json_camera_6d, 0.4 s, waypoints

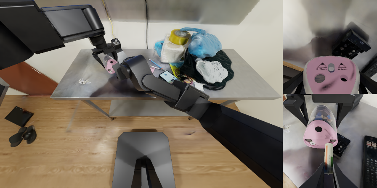R -101 -127 400, -48 -24 84, 79 -53 31, 13. L -187 -182 471, 16 67 73, 79 -53 31, 76. Base. Camera 423, 0 -50 -87
{"right": {"position": [-0.101, -0.127, 0.400], "rotation": [-0.373, -0.816, -0.442, 0.792, -0.528, 0.307], "gripper": 0.013}, "left": {"position": [-0.187, -0.182, 0.471], "rotation": [-0.590, -0.527, 0.612, 0.792, -0.526, 0.311], "gripper": 0.076}, "base": [0.000, 0.000, 0.000]}

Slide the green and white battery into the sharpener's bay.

{"right": {"position": [-0.100, -0.132, 0.399], "rotation": [-0.362, -0.808, -0.465, 0.795, -0.528, 0.299], "gripper": 0.000}, "left": {"position": [-0.188, -0.182, 0.471], "rotation": [-0.591, -0.527, 0.611, 0.791, -0.526, 0.311], "gripper": 0.055}, "base": [0.000, 0.000, 0.000]}
